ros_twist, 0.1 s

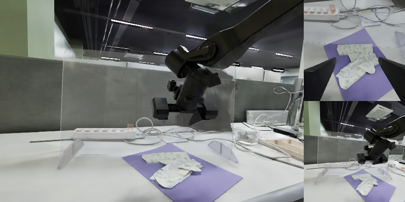R 347 54 164, 64 -14 -76, -20 -98 0, 86. Camera -55 315 270, 92 -39 -8, -38 -92 5

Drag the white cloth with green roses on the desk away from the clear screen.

twist: {linear: {x: 0.005, y: -0.001, z: -0.007}, angular: {x: 0.00, y: 0.00, z: 0.00}}
gripper: {position: 0.086}
